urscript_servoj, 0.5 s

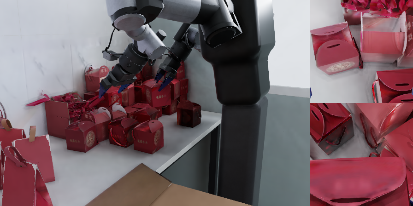R joints -36 -39 34 -136 -42 86 -70, 343 -29 216, 41 48 -78, 76 -65 0, 88. L joints -69 88 -81 -143 26 62 -3, 397 226 232, 70 -6 -71, -9 -100 0, 102. Camera -323 1074 483, 50 -83 -25, -85 -52 0
servoj([-0.6273, -0.6892, 0.5855, -2.3757, -0.7392, 1.5065, -1.2137]) # right
rq_move(39) # right
servoj([-1.2112, 1.5433, -1.4218, -2.4972, 0.4477, 1.0880, -0.0545]) # left
rq_move(4) # left

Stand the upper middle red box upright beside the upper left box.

servoj([-0.6223, -0.7191, 0.6798, -2.2840, -0.9197, 1.3334, -1.5911]) # right
rq_move(53) # right
rq_move(1) # left
